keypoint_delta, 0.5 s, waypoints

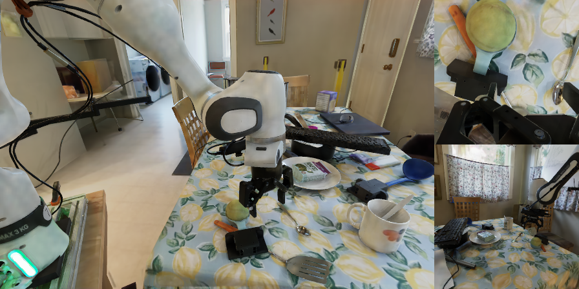R 109 401 425, 6 100 -6, 90 -2 45, 88. Camera 482, -2 43 90, 100 6 0

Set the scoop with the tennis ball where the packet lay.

R440503431475498549497504474
